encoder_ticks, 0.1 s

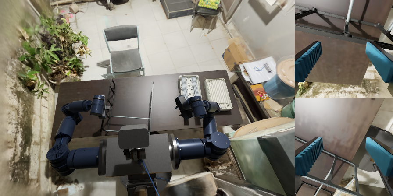R joints 156 -73 44 126 86 -126 -12, 273 -296 247, 5 12 -99, -94 -32 -9, 57. L joints -145 -80 163 -119 -62 127 -11, 330 283 229, 4 21 -98, -100 -4 -5, 59. Camera 1 -48 1277, 37 -2 -93, -8 -100 -1
3826,1220,2551,3481,3026,610,1906,57,403,1134,3898,695,1348,3490,1926,59

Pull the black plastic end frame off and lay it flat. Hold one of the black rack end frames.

3826,1220,2551,3481,3026,610,1906,56,404,1122,3912,707,1352,3490,1944,58
